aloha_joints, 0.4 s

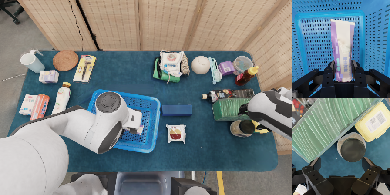R joints -3 -5 -26 -151 -1 144 -38, 372 -444 143, -2 4 -100, -57 -82 -2, 84. L joints -15 -12 -11 -169 -6 156 30, 296 118 100, -1 1 -100, -100 8 1, 31. Camera 163 -5 839, 36 4 -93, 11 -99 0
[-0.253, -0.216, -0.200, -2.954, -0.105, 2.729, 0.517, 0.37, -0.049, -0.091, -0.453, -2.627, -0.026, 2.505, -0.658, 0.99]

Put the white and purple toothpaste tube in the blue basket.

[-0.239, -0.079, -0.227, -2.967, -0.060, 2.873, 0.445, 0.00, -0.068, -0.107, -0.470, -2.662, -0.076, 2.547, -0.714, 1.00]
